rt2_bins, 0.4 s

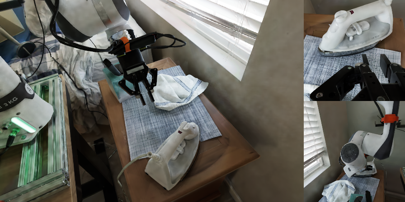R 366 -129 158, 0 -72 -69, -100 -2 2, 26. Camera 273 -488 551, 19 65 -74, 91 -40 -12

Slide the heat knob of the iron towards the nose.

0 127 101 120 140 126 168 179
